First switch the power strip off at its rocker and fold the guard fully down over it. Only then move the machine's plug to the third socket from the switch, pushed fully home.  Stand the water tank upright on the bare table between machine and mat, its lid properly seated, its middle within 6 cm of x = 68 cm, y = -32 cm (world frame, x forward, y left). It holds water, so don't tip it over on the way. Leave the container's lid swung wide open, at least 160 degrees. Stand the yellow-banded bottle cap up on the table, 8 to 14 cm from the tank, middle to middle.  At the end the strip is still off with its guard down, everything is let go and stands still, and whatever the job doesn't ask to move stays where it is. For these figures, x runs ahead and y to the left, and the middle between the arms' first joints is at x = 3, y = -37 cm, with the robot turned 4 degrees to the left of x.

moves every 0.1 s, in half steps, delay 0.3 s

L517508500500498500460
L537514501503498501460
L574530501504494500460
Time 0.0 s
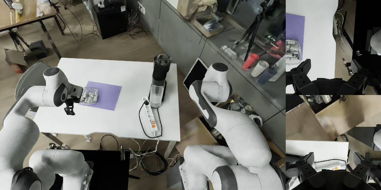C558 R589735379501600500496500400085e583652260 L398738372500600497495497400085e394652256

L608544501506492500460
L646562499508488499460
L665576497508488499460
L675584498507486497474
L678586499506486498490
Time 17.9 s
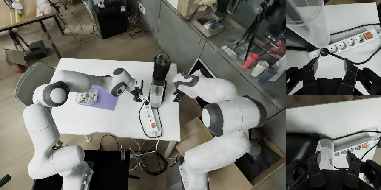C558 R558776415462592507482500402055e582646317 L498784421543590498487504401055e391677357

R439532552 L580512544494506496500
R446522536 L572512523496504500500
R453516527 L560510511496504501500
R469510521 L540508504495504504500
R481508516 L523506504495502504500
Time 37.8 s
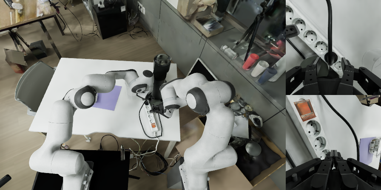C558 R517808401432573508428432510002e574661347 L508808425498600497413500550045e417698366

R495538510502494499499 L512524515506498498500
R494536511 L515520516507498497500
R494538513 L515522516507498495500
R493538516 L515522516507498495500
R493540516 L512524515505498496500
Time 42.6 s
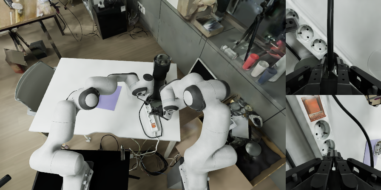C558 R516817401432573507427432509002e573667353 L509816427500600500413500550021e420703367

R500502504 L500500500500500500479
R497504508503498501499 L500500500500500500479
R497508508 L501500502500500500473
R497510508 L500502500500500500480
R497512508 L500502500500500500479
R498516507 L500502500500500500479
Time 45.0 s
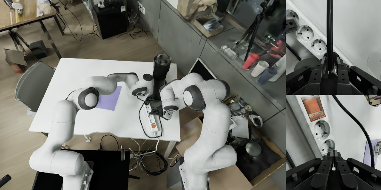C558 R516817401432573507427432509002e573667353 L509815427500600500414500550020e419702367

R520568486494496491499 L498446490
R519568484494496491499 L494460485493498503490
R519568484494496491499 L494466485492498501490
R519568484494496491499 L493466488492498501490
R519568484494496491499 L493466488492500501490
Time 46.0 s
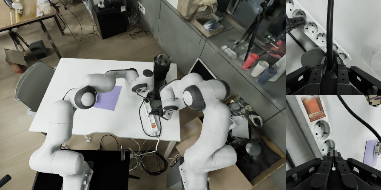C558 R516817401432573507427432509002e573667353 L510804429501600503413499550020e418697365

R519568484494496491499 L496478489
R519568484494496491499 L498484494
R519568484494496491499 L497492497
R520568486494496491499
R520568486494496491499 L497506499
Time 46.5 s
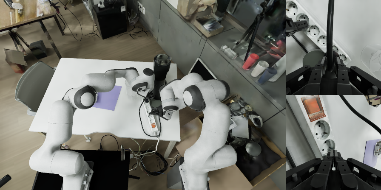C558 R516817401432573507427432509002e573667353 L510802427500600500413500549020e418695365

R519568484494496491499 L499506498
R519568484494496491499 L502504499
R519568484494496491499 L504502500
R520568486494496491499 L505502502
R519568484494496491499 L505502502
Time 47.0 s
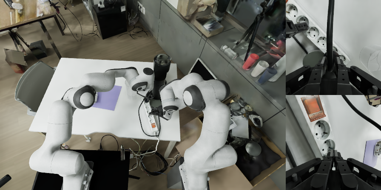C558 R516817401432573507427432509002e573667353 L509801427499600499413500550020e418694364

R519568484494496491499 L505502502
R520568486494496491499 L505502502
R520568486494496491499 L505502502
R520568486494496491499 L505502502
R519568484494496491499 L505502502
R519568484494496491499 L505502502
R520568486494496491499 L505502502
R519568484494496491499 L503502503
R519568484494496491499 L503502503
R519568484494496491499 L503502501
R520568486494496491499
R515550490495496493499
R510534494498498494499
R505508502499498498499
R499482509500498500499
R504462509
R507444508
R535436501499498492499 L504500488
R562438493499496486499 L507500474
R568450488498496484499 L507500469
R583456487497496482499 L507498457
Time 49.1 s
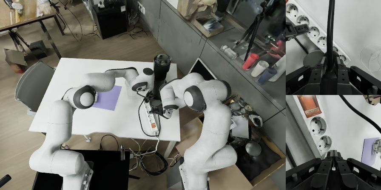C558 R516813403433573508427432509002e573665351 L509801427500600499413500550020e418695364

R589462486496496480499 L504496449
R596464488496498478499 L501492444
R575472490496498484499 L494490453
R575470490496498484499 L489486451503496503490
R579468488495496483499 L488484447506496504490
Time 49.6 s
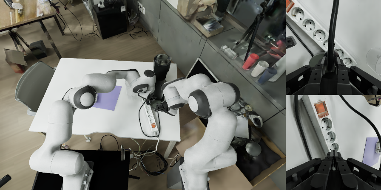C558 R528804402440580507421440508002e575657340 L513802422501600498414502551020e418694364

R580470490495496483499 L487482445504496505490
R572470491498498484499 L485486441504496505490
R563474490499498486499 L485492439505496507490
R543484489498498490499 L483500451504494505490
R527492492497498493499 L480508465505496507490
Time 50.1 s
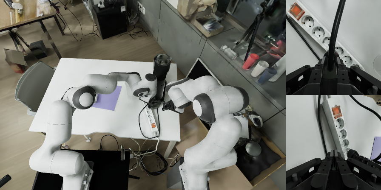C558 R542798402449586506415448509002e578652332 L515803414502600498414503551020e418692363

R517498493496496495499 L479514478507496506490
R511502496496496495499 L477518490507496506490
R511504496497496497499 L479520495509496505490
R509504496 L480522497509496505490
R509502496 L484520498506498504490
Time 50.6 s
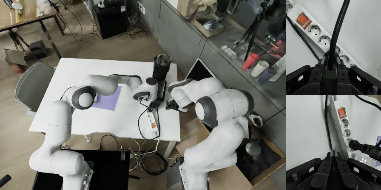C558 R547795401452587506413451510002e579650327 L516805407502600497414504550020e418690362

R506502498 L486518497506498504490
L488516498506498504490
L490518497506498504490
L490518497506498504490
L491520499506498504490
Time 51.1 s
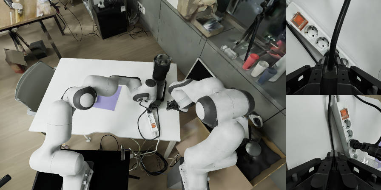C558 R549795401453588505412453509002e579650327 L515808407502600497413503550020e419691362

L491520499508498503490
L492520501507498502490
L494520502507498502490
L494520500508498503490
L494516500508498503490
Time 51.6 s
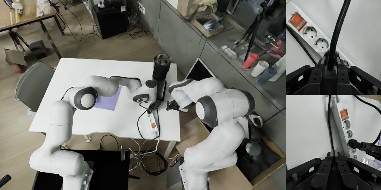C558 R549795400453588504412453509002e579650327 L514811407501600497413503550020e420692362

L494512502508498503490
L493508503508498503490
L493508503508498503490
L493508503508498503490
L493508503508498503490
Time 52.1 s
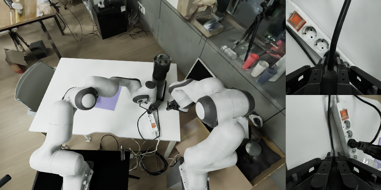C558 R549795400453588504412453509002e579650327 L514812406502600497413503550020e420692363

L494506500506498504490
L495504498
hold
hold
L496496501
L497496503
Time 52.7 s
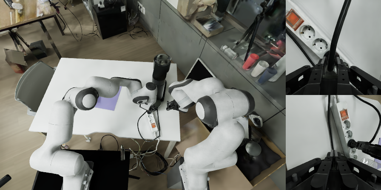C558 R548795400453588504412453509002e579650327 L514814407500600500413500549020e420693363

L496496501
L498496501
L498496501
L498496501
L498496501
L498496501
L498496501
L498496501
L498496501
L498496501
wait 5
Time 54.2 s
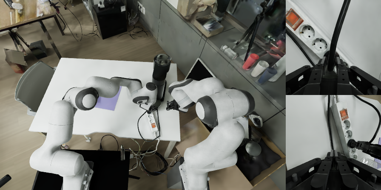C558 R548795400453588504412453509002e579650327 L514813407500600500413500549020e421692362

L499508498
L499516498
L499524496498500501490
L502530495
L502536495496502500490
L502542493
L501548491
L498552490494500502490
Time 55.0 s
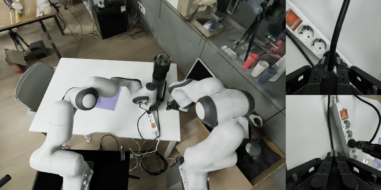C558 R548795400453588504412453509002e579650327 L513814407500600500413500549020e421692362

L498550490494500502490
L498552490494500502490
L496554489493500503490
L496556489493500503490
L495560487493500503490
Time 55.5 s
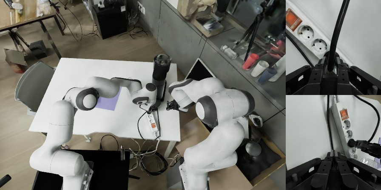C558 R548795400453588504412453509002e579650327 L513815407500600500413500549020e421693362

L495562487493500503490
L494564485492500501490
L492566486490500502490
L493566483490500502490
L495562483490500502490
L493566483490500502490
L493568481490500502490
L492572480490500502490
L491576478488500503490
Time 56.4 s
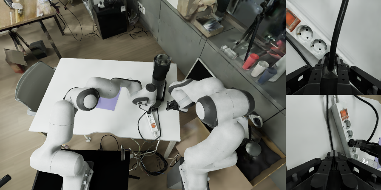C558 R548795400453588504412453509002e579650327 L513816406499600500413499549021e421693362

L489582477488500503490
L488590475486500503490
L493570481490500502490
L499550487492500501490
L502530493496500500490
L506510500497500499490
L506510500
L506510500
L506510500
L506510500
L506510500
L506510500
L506510500
L506510500
L502504499498500501524
L499498498500500500524
L499496498500500500524
L499492498500500500515
L502472499
L504452499
L504420499
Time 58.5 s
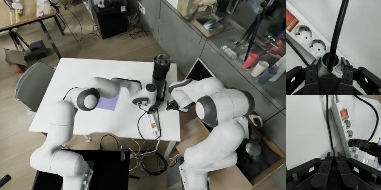C558 R548795400453588504412453509002e579650327 L512817407499600501413499549044e422693362

L499388498
L493366498
L482358498
L460380496500504504500
L442406495500506506500
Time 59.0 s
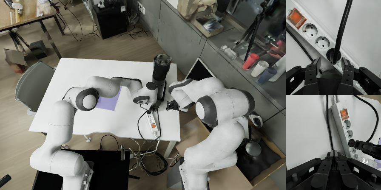C558 R548795400453588504412453509002e579650327 L515812407501600500412500548045e422691361

L404446497501506508500
L377474499500508511500
L343492504500510511500
L323498510502512510500
L312500514506512509500
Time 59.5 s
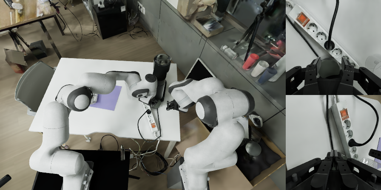C558 R548795400453588504412453509002e579650327 L511793410499600503413498549045e416680356

L308498515508514510500
L306498516511514513500
L308496515512516515500
L311496517512516515500
L313498516512516515500
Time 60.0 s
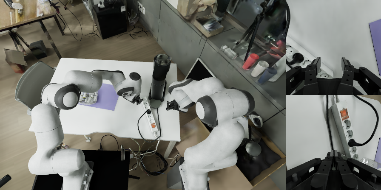C558 R548795400453588504412453509002e579650327 L481796416495600503416494553045e403672354

L315498517514516514500
L315500517512516515500
L317500516512516515500
L319500515512518515500
L337498513510516513500
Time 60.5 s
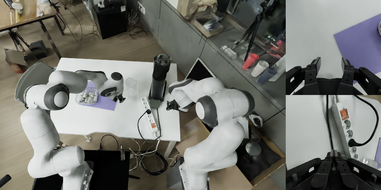C558 R548795400453588504412453509002e579650327 L448799423489599508420487558045e393666348

L355498508510516513500
L389494503509514512500
L418492498506512510500
L453488490505510507500
L476484488504508505500
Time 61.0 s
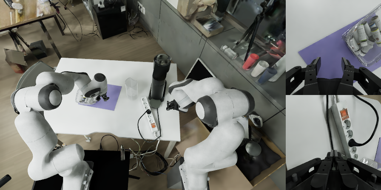C558 R548795400453588504412453509002e579650327 L417802429484598514424478562045e385664345

L488482485504508505500
L490482485502508506500
L489484483502506506500
L489484483502506506500
L490486485501504504500
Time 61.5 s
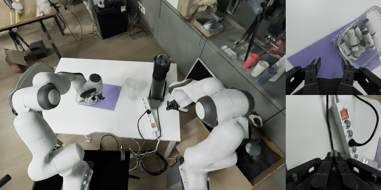C558 R548795400453588504412453509002e579650327 L410802430483597516426477563045e383664344

L493488488
L496492495
hold
hold
L503506503
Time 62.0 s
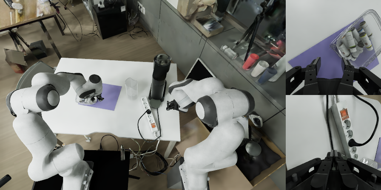C558 R548795400453588504412453509002e579650327 L409800428481597517428474565045e384662342

L503506503
L503506503
L503506503
L503506503
L503506503
L503506503
L503506503
L503506503
L503506503
L503504503
L502502506
L500500506
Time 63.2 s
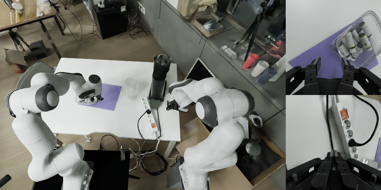C558 R548795400453588504412453509002e579650327 L408800428481597517428474565045e383661341

L500498506
L500498504
hold
hold
hold
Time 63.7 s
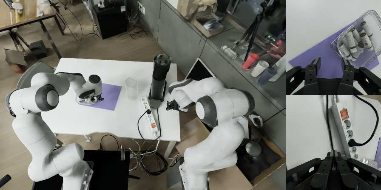C558 R548795400453588504412453509002e579650327 L409800428481597517428475565045e383662342

hold
L497502497508500510500
L496502495516500518500
L494506490523496525500
L497506482525494531500
L495502476528494534500
L490498474529492536500
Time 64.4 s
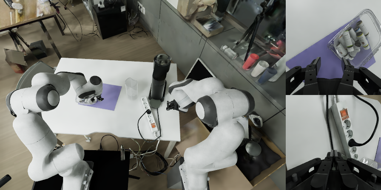C558 R548795400453588504412453509002e579650327 L408801429477595522430468564045e385662342

L486494475532492537500
L480492478532492539500
L479494478532492539500
L477500481532494537500
L477512485527494530500
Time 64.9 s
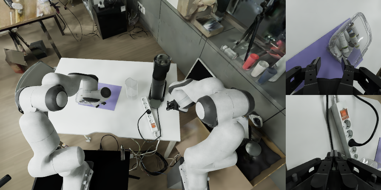C558 R548795400453588504412453509002e579650327 L408804427458583537438444555045e393663344

L477524490521494522500
L476528494514494514500
L475528501507496508500
L479516506506496504500
L484502508506496504500
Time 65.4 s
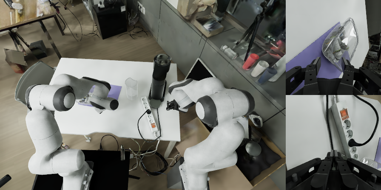C558 R548795400453588504412453509002e579650327 L406806425443566549450425544045e399665347

L488494509506496504500
L492490507506496504500
L488490509506498504500
L485490510506498504500
L483492511
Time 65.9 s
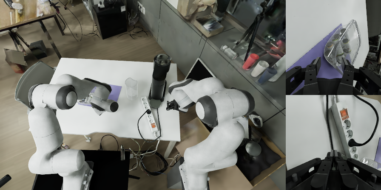C558 R548795400453588504412453509002e579650327 L404810425442565549451424543045e399668350

L481494512
L481494512
L484496513
L487498510
L491498506
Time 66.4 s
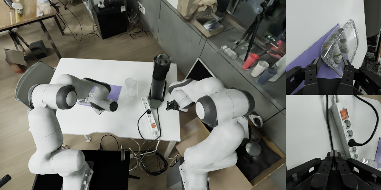C558 R548795400453588504412453509002e579650327 L402809427441564550452423542045e399668350

L493488505
L493476503
L493462505
L491448506
L490428513
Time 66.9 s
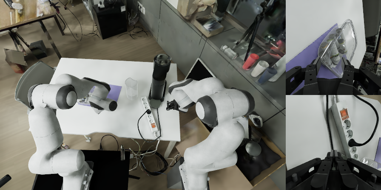C558 R548795400453588504412453509002e579650327 L401809428441563550452422541045e399668350

L487410516
L482396526
L477388535495496498500
L472386550495496498500
L472390560494496496500
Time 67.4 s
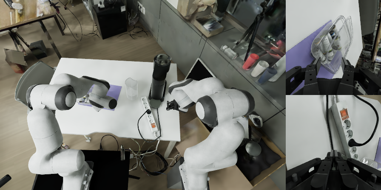C558 R548795400453588504412453509002e579650327 L401804431441561552453421540045e399666348

L475400572496496495500
L480412579496496495500
L485430581496496495500
L491444581494496496500
L496464562494496496500
